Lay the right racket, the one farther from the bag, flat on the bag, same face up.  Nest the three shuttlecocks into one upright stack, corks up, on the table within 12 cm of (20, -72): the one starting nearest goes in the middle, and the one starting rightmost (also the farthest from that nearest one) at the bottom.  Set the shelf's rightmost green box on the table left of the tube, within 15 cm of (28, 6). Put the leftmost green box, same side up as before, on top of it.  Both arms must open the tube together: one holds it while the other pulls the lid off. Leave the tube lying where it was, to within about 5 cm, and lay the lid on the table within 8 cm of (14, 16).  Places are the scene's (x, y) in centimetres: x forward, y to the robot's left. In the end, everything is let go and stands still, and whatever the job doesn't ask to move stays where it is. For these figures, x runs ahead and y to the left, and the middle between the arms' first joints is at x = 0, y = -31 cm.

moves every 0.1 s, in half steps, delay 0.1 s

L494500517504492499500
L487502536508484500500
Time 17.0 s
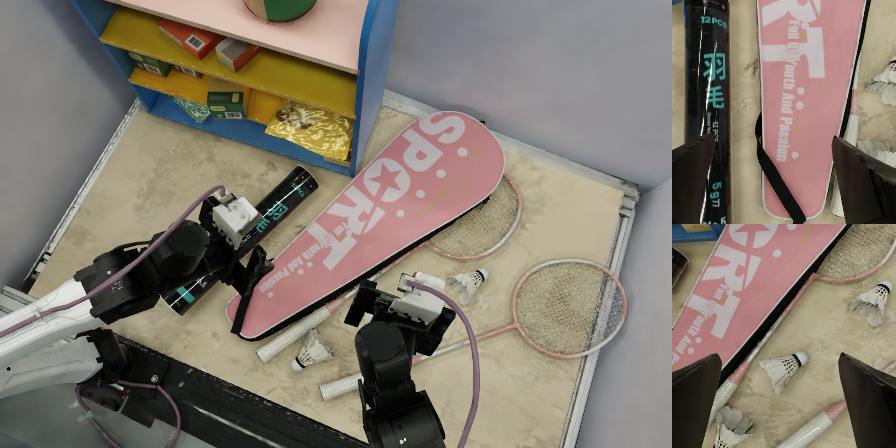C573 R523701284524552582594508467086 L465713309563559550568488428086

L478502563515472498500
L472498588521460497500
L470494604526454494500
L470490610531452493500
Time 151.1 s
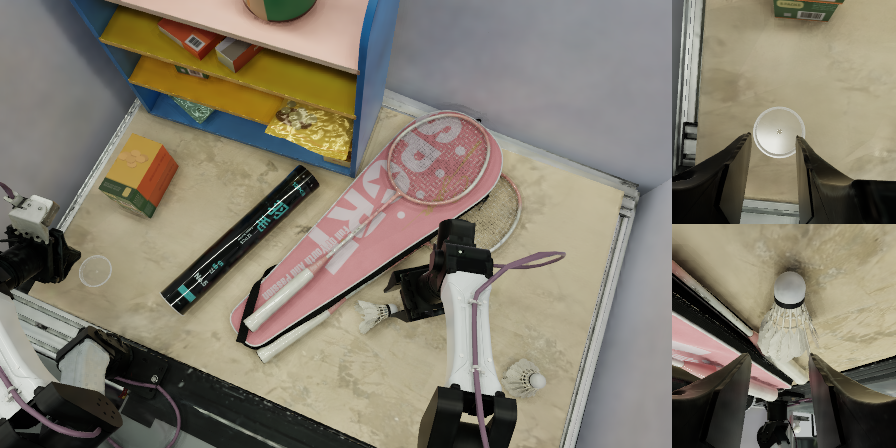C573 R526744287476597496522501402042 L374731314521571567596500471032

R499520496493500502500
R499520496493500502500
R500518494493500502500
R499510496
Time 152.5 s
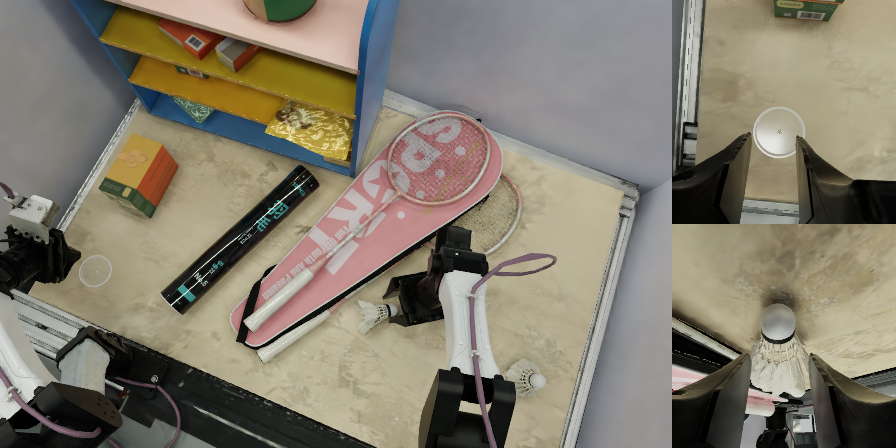C573 R526754285474596491522497402042 L374731314521571567596500471032

R501524504
R501520504
R501520502
R501522502
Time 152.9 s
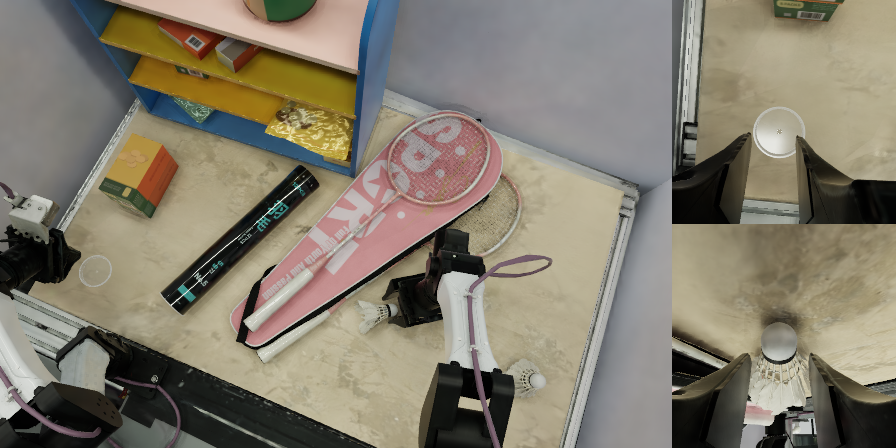C573 R527757285474596492522498402042 L374731314521571567596500471032

R501524502
R501520502
R500512500
R500506500
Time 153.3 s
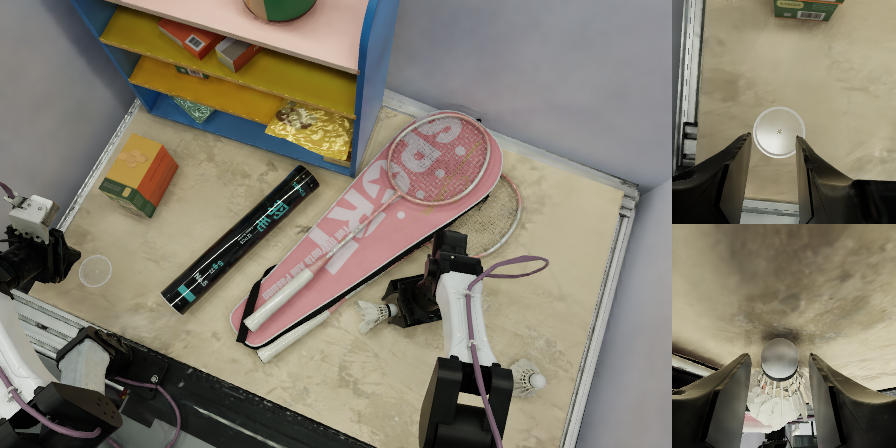C573 R527760286474596492522498402042 L374731314521571567596500471032

hold
hold
hold
hold
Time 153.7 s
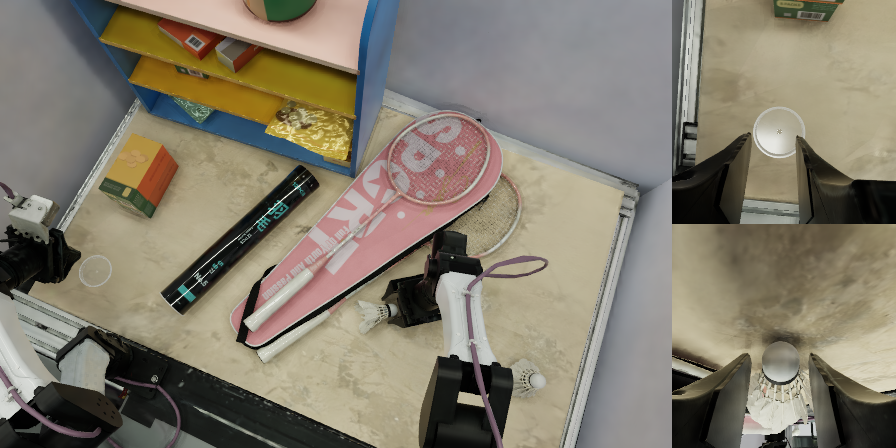C573 R527760286474596493523499403042 L374731314521571567596500471032

R500500500500498500460
R500500500500498500460
R500500500500500500473
R500500500500500500479
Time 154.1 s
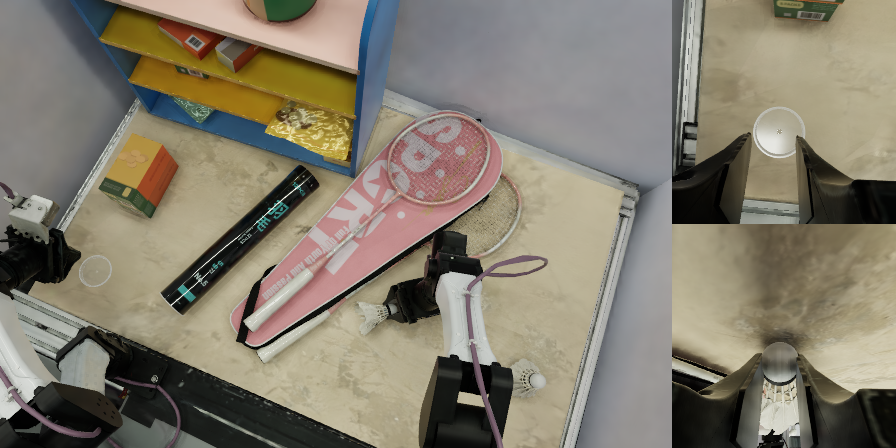C573 R527760286474596493524499403022 L374731314521571567596500471032

R500500500500500500479
R500500500500500500479
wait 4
R500472500501500496490
R500446500503498495490
R504404501507496489490
R507364504510496484490
R527340507521492472490
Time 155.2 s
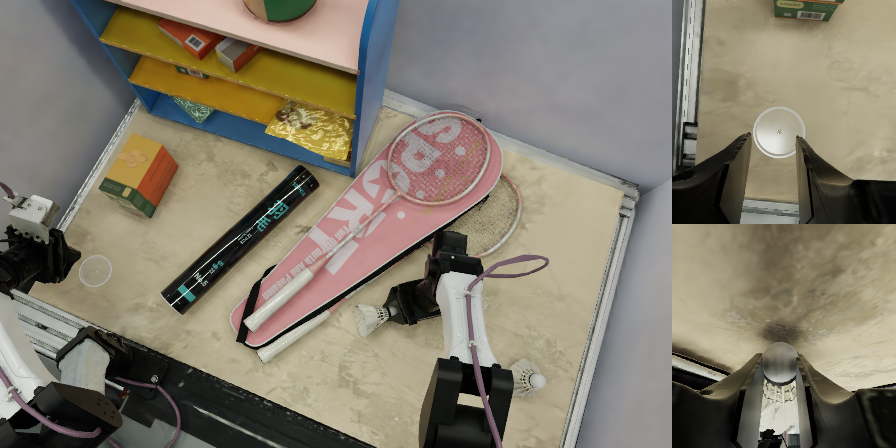C573 R527755285476597492524498403021 L374731314521571567596500471032

R542340496524488463490
R563372479521488456490
R577402472520486451490
R583426473519488447490
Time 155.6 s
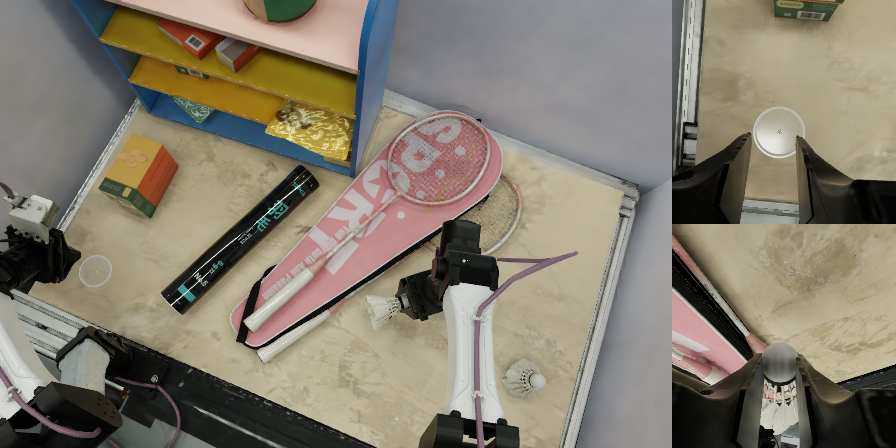C573 R533736286492600504530506405021 L374731314521571567596500471032

R586434476522488444490
R588442477521490441490
R590448479521492439490
R590450487524494438490
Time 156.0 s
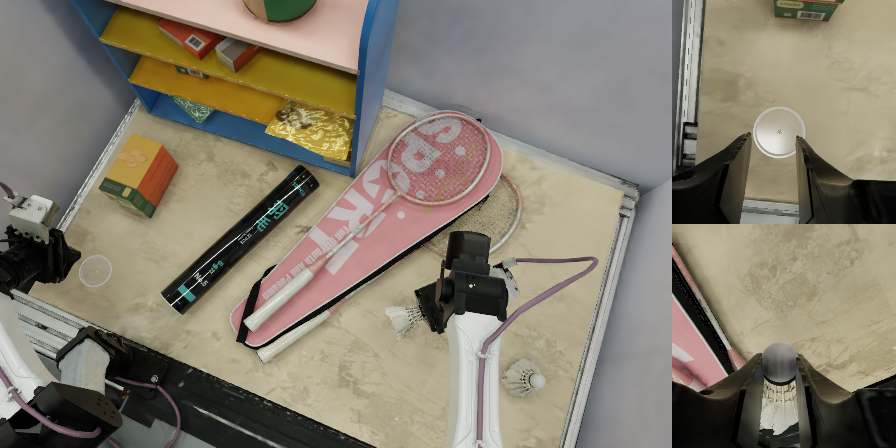C573 R542728281514598512538506408021 L374731314521571567596500471032

R591450492526498436490
R593446492526500436490
R592442494527502435490
R592442494525504432490
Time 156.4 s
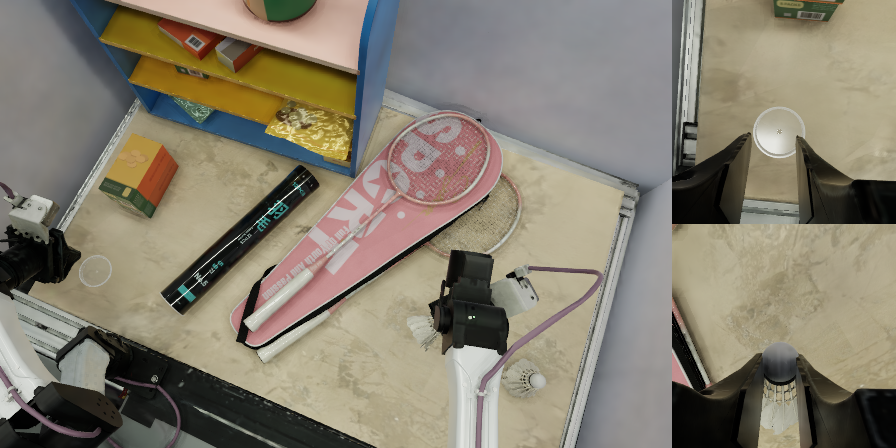C573 R552725277537591520542503409021 L374731314521571567596500471032

R593442490525508432490
R594440488525512432490
R592438486525514432490
R591436483525518432490
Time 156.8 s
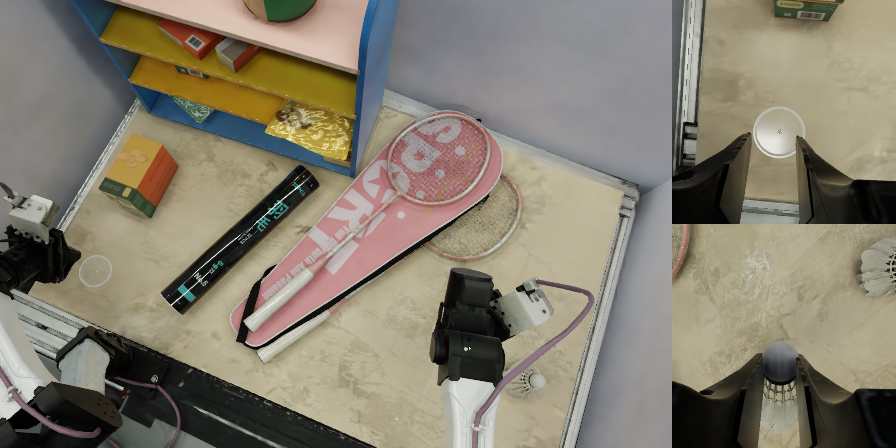C573 R562722273559577525541497409021 L374731314521571567596500471032

R590434479525520432490
R587432472525524432490
R586430468525528434490
R584430461524532436490
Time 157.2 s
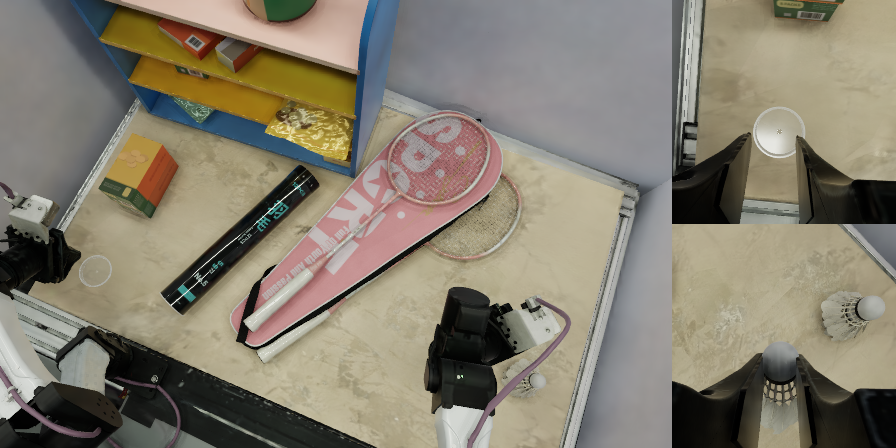C573 R571720268578557525535492407021 L374731314521571567596500471032

R581430456524536436490
R577432449524540438490
R572432444525542440490
R567430438526544445490
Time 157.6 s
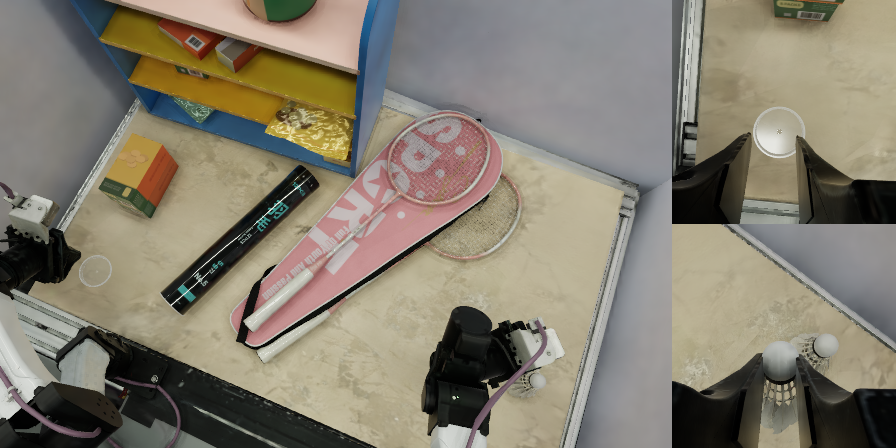C573 R581718261592535516521488403021 L374731314521571567596500471032

R559432436528546447490
R547434444528542455490
R537438451526536461490
R524444469525526473490
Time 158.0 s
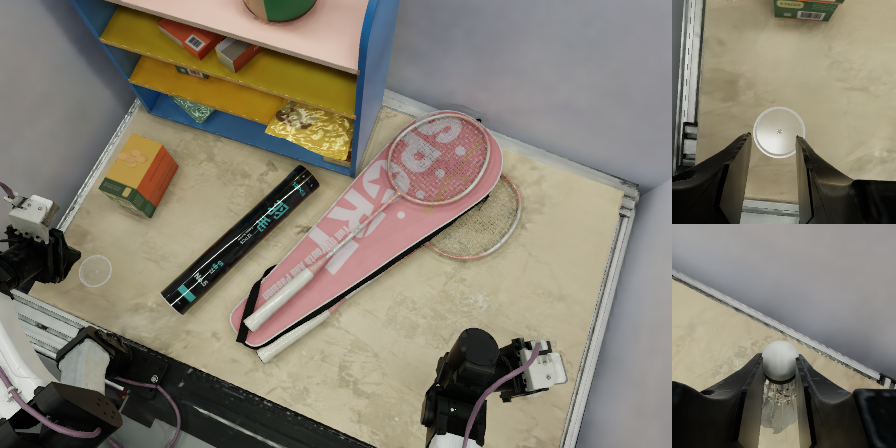C573 R588715253599515502504490401020 L374731314521571567596500471032

R514454479521518483490
R507464489517512488490
R504474491512510493490
R502480490510508494490
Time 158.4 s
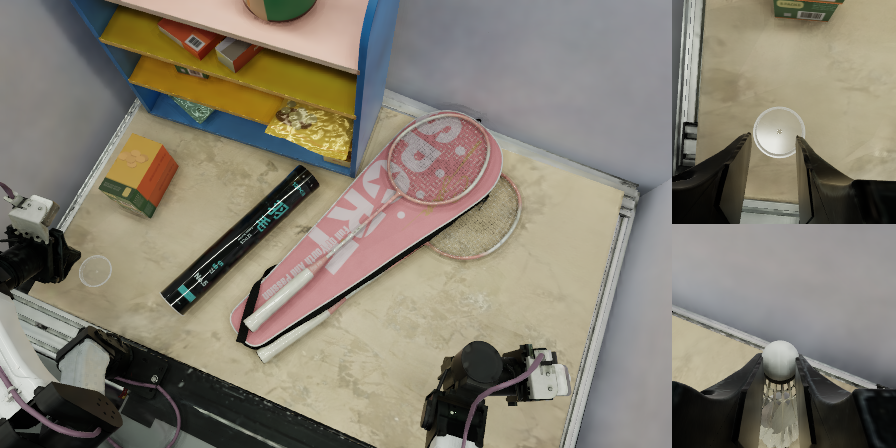C573 R590711252600509498499495400020 L374731314521571567596500471032

R502484492509508496490
R502512492507506496490
R501540494507504498490
R501566496
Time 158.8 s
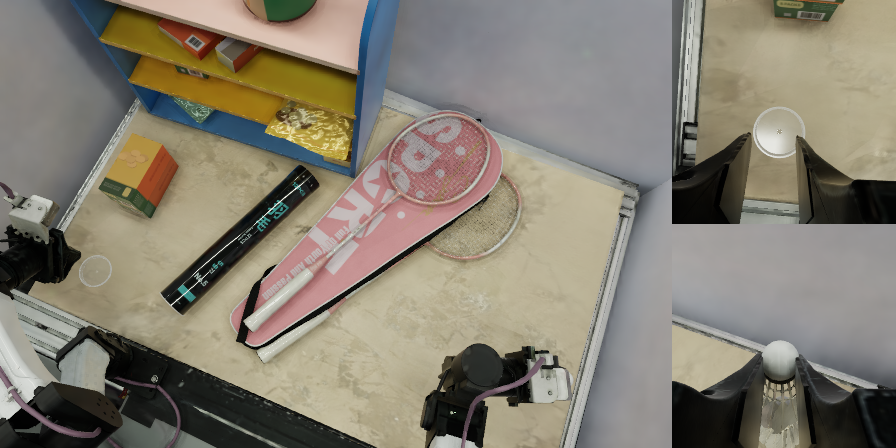C573 R590712251600507495496498400020 L374731314521571567596500471032

R502570500
R501550504507500498490
R503536505511500497490
R501526504511500497490
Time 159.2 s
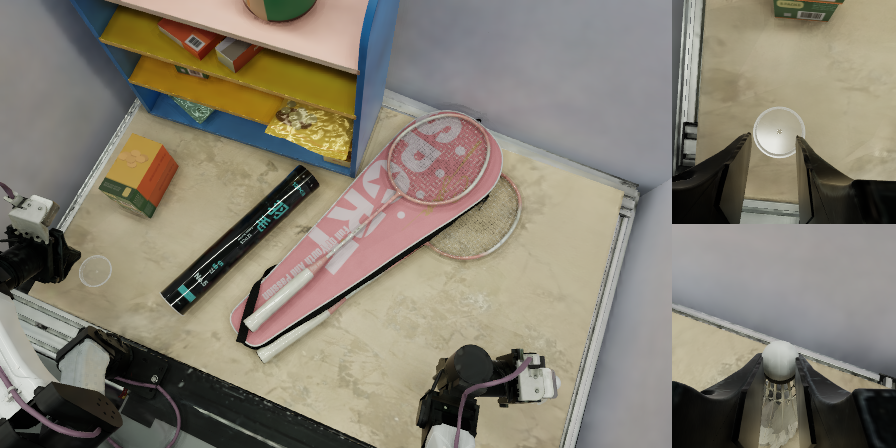C573 R590723250600508495495494400020 L374731314521571567596500471032

R501522504511500499490
R501516502509500498490
R501516502507500498490
R500518502506500500490
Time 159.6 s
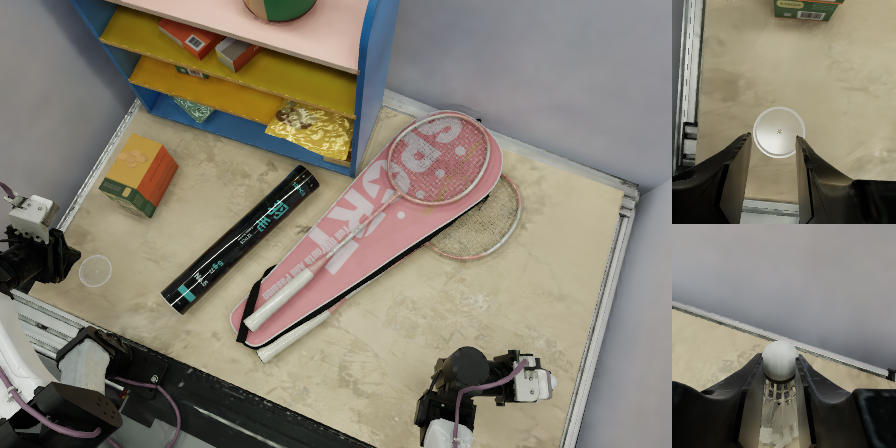C573 R590726250600507495495497400020 L374731314521571567596500471032

R500520502
R500516502
R500518502
R500516502
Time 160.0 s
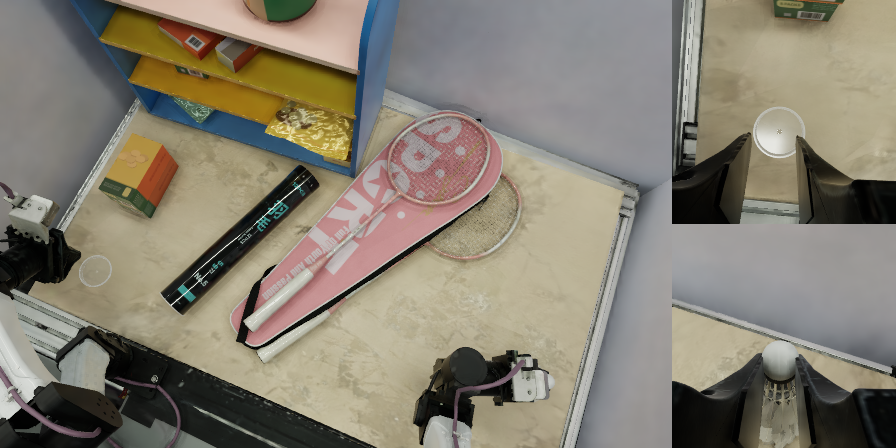C573 R590729250600507495495496400020 L374731314521571567596500471032

R500510502
R500504502506500500490
R500504502506500500490
R500504502
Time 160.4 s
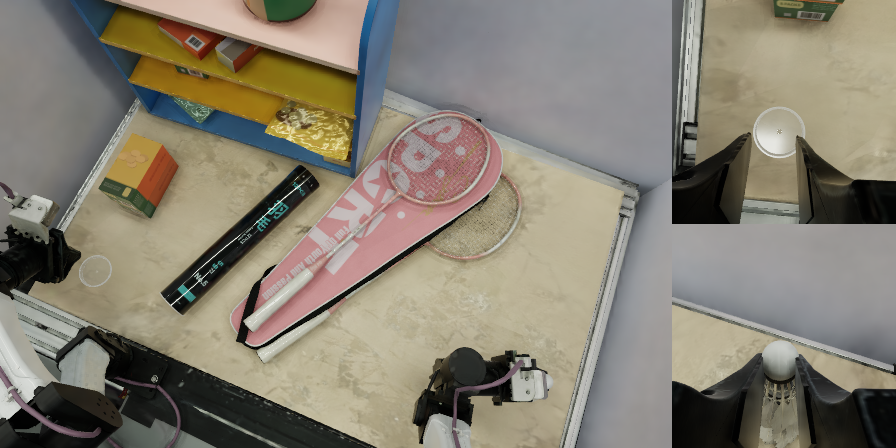C573 R590730250600507495495497400020 L374731314521571567596500471032

R500504500504500499530
R500502500502500500530
R500502500502500500528
hold
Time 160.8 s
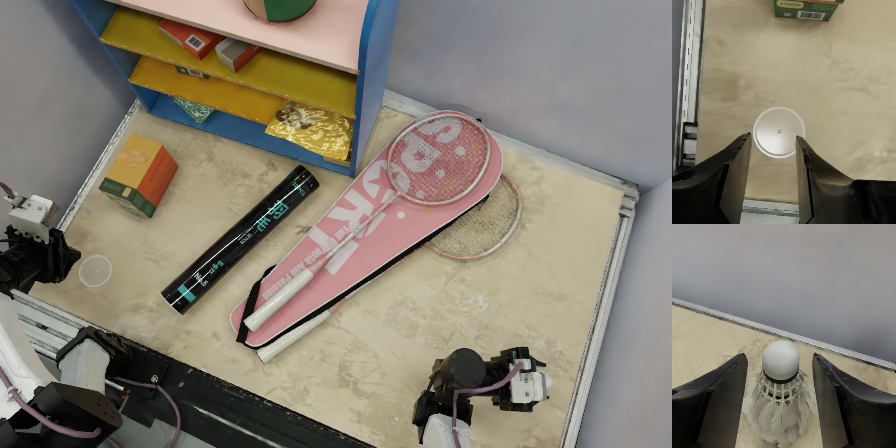C573 R590730250600507495495499400049 L374731314521571567596500471032

hold
hold
hold
hold
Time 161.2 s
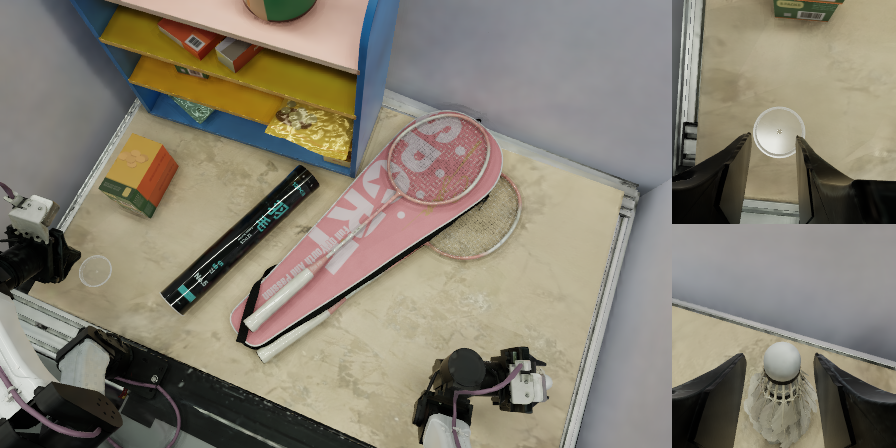C573 R590730250600507495495499400049 L374731314521571567596500471032

hold
hold
hold
R500496502
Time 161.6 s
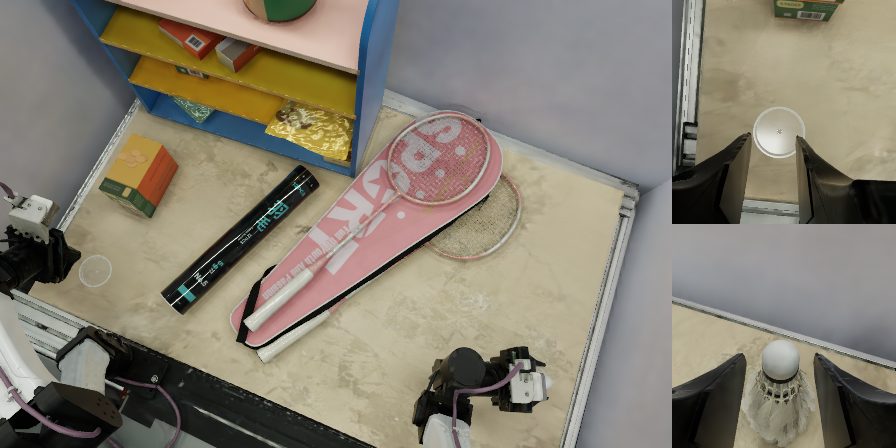C573 R590731250600508494495498400049 L374731314521571567596500471032

R501496502
R501496502
R501494502
R500496502
R500496502
R500498502
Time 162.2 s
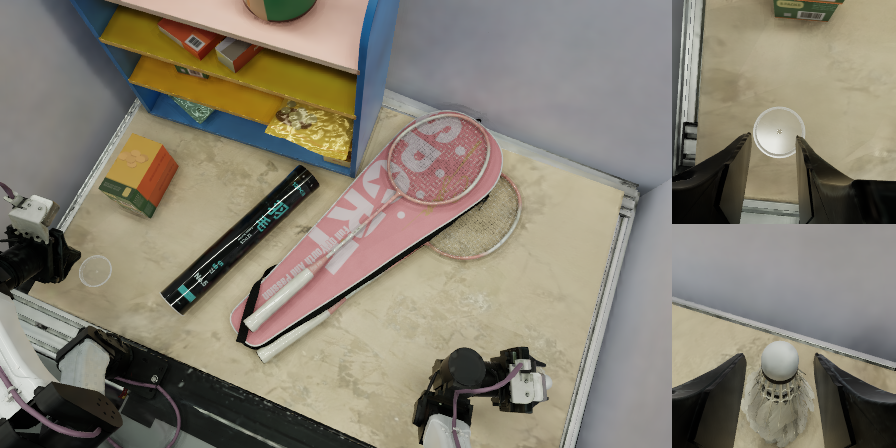C573 R590731250600507494494498400049 L374731314521571567596500471032

R500498502
hold
R497476503
R493454504
R486422507500494500500
R479406509497490503500
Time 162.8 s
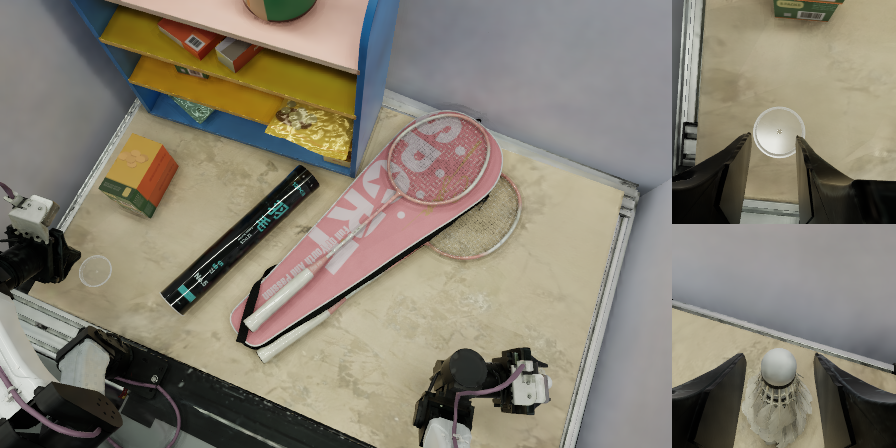C573 R590724250600507495495502400049 L374731314521571567596500471032

R470410513488480507500
R465422518478472513500
R468450519474472514500
R472472520471472516500
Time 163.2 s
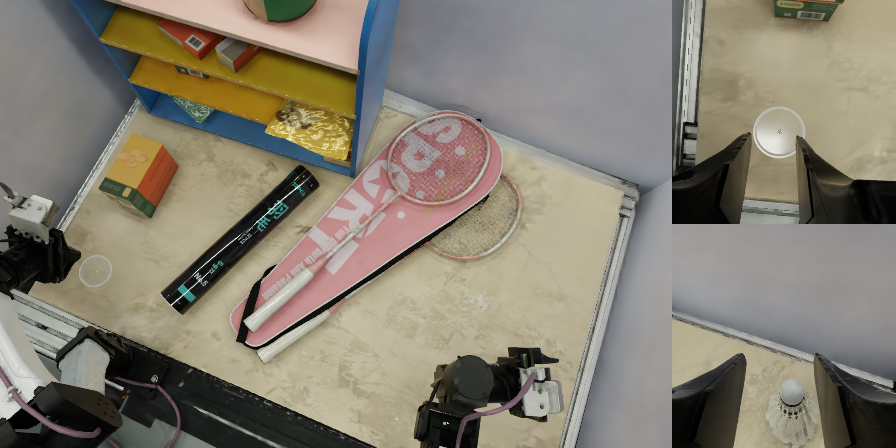C573 R586705252600507504504506400049 L374731314521571567596500471032

R482502514474480512500
R487516511479486509500
R491518510486490507500
R493510513493492504500
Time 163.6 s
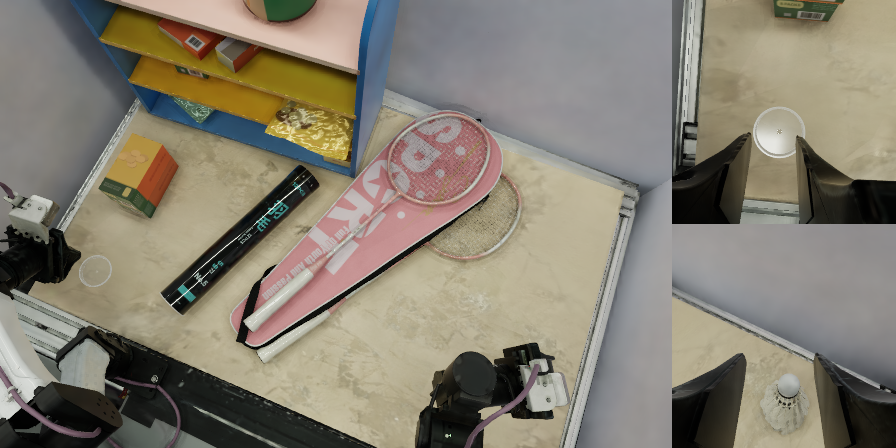C573 R584705252599513509510496401049 L374731314521571567596500471032

R495504513497494503500
R497500514
R497498512
R498500510
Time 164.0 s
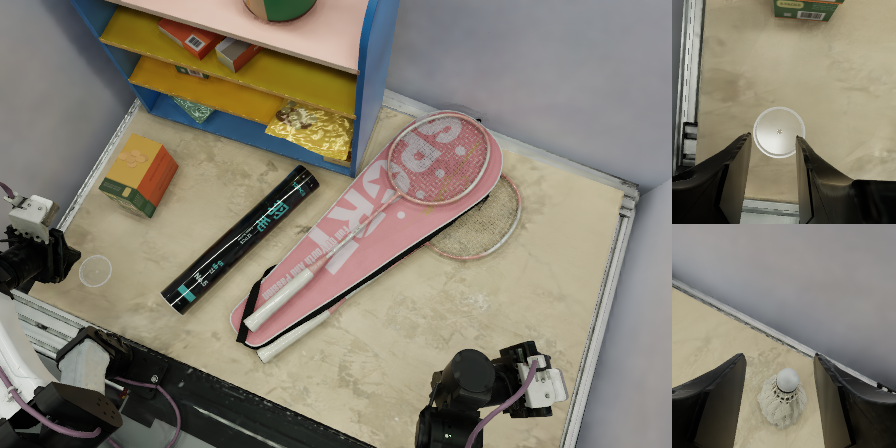C573 R584706253598514511512495401049 L374731314521571567596500471032

R499502506
hold
hold
hold
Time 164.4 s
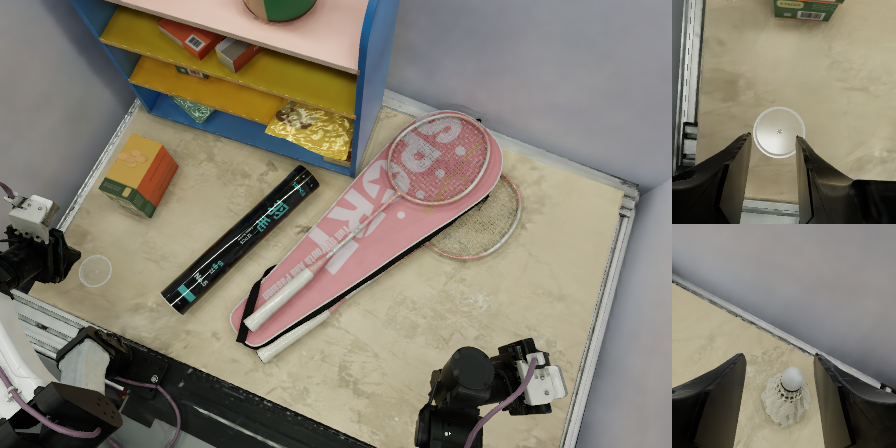C573 R583706254598514512513495401049 L374731314521571567596500471032

hold
hold
hold
hold
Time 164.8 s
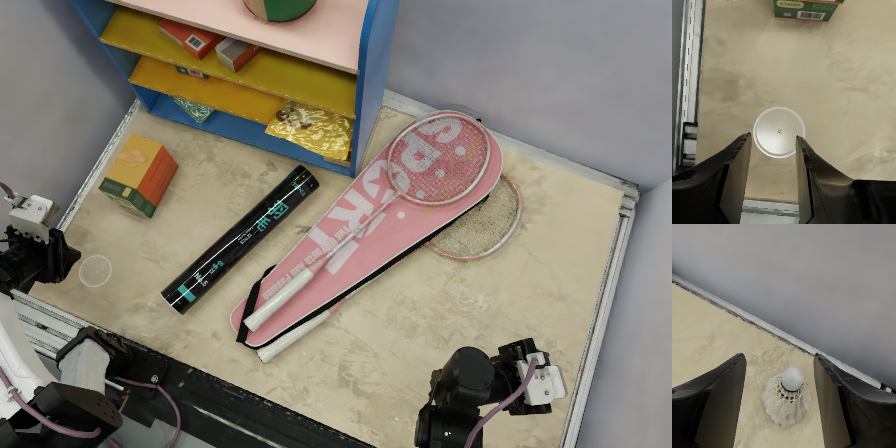C573 R583706254598514512513495401049 L374731314521571567596500471032

hold
hold
hold
hold
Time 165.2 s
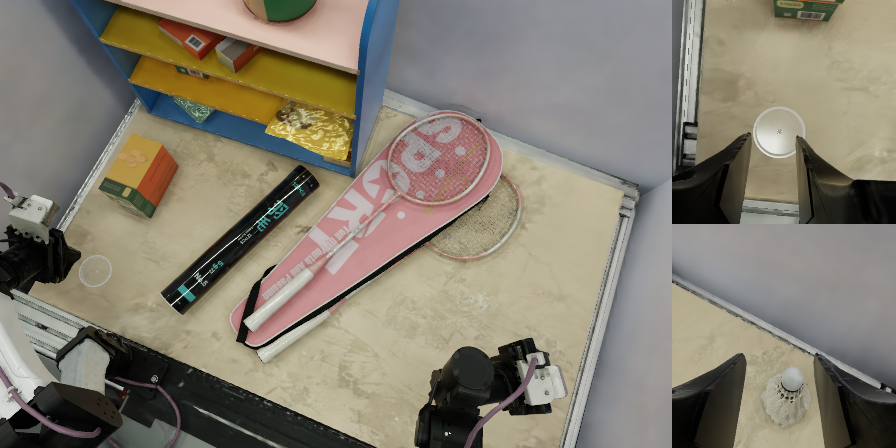C573 R583706254598514512513495401049 L374731314521571567596500471032

hold
hold
hold
hold
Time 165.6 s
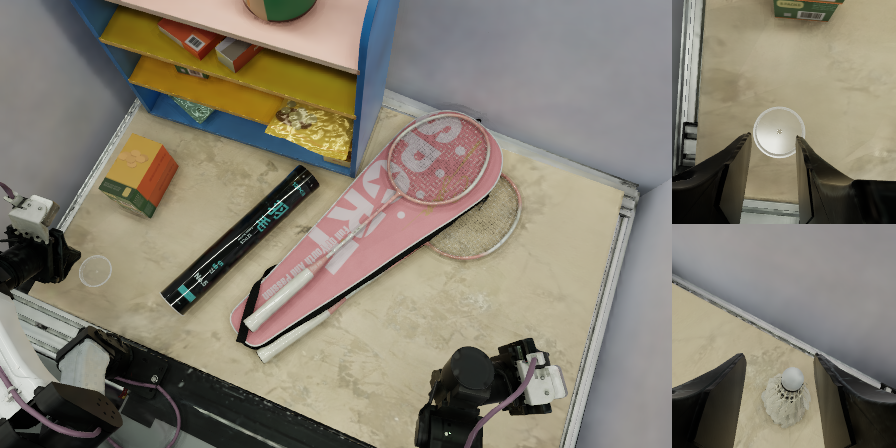C573 R583706254598514512513495401049 L374731314521571567596500471032

done
